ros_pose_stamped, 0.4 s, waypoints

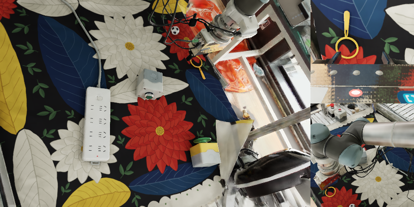R 459 301 58, -1 0 -100, 4 -100 0, 79. Camera 799 -376 760, -24 50 -83, 39 83 39
pose: {position: {x: 0.4595, y: 0.3015, z: 0.0575}, orientation: {x: -1.000, y: -0.019, z: 0.004, w: 0.002}}
gripper: {position: 0.0789}

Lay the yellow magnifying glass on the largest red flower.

pose: {position: {x: 0.4583, y: 0.3065, z: 0.0372}, orientation: {x: -1.000, y: -0.018, z: 0.004, w: 0.002}}
gripper: {position: 0.0779}
